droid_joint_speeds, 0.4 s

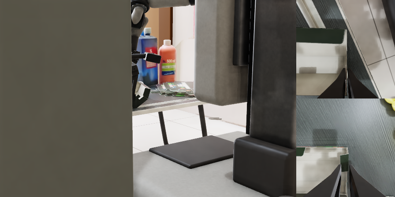R joints -44 17 -52 -79 -6 62 -56, 519 -50 71, 5 18 -98, 92 -39 -3, 11. L joints -60 29 -87 -93 5 27 -47, 374 13 38, -9 -22 -97, -92 38 -1, 3. Camera -611 626 247, 81 -56 -18, -57 -82 0

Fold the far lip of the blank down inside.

[0.02, -0.02, 0.01, 0.03, -0.02, -0.02, 0.01, 0.85, 0.00, 0.00, 0.00, 0.00, 0.00, 0.00, 0.00, 1.00]
